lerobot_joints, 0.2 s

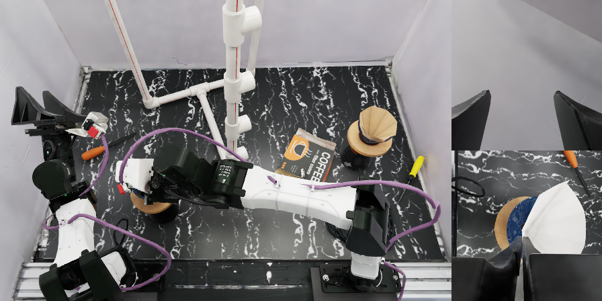R joints 74 106 98 -24 -2 -23, 155 210 248, 19 82 -54, 95 -2 31, 0. L joints 26 58 28 64 18 64, 301 435 405, 83 9 54, 55 -21 -81, 69. Camera -171 20 976, 50 2 -86, 1 -100 -2
{"right_j1.pos": 73.7, "right_j2.pos": 106.2, "right_j3.pos": 97.7, "right_j4.pos": -24.4, "right_j5.pos": -2.4, "right_j6.pos": -22.6, "right_grip.pos": 0, "left_j1.pos": 26.3, "left_j2.pos": 57.7, "left_j3.pos": 27.7, "left_j4.pos": 64.2, "left_j5.pos": 17.8, "left_j6.pos": 64.4, "left_grip.pos": 76}

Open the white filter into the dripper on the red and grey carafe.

{"right_j1.pos": 74.3, "right_j2.pos": 106.9, "right_j3.pos": 95.8, "right_j4.pos": -21.5, "right_j5.pos": -2.4, "right_j6.pos": -26.7, "right_grip.pos": 0, "left_j1.pos": 26.3, "left_j2.pos": 57.7, "left_j3.pos": 27.7, "left_j4.pos": 64.2, "left_j5.pos": 17.8, "left_j6.pos": 64.4, "left_grip.pos": 77}
